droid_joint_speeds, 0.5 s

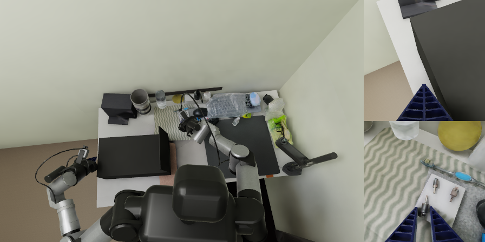R joints -68 -18 76 -51 -53 27 -67, 529 50 24, 50 43 -75, 65 -76 0, 21. L joints 33 45 38 -100 88 59 139, 242 525 129, 62 -15 -77, -23 -97 0, 0. Camera 50 22 1359, 34 2 -94, 6 -100 0

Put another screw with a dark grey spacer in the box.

[0.00, 0.01, 0.00, 0.02, 0.02, 0.00, 0.03, 1.00, 0.00, 0.00, 0.00, 0.00, 0.00, 0.00, 0.00, 1.00]
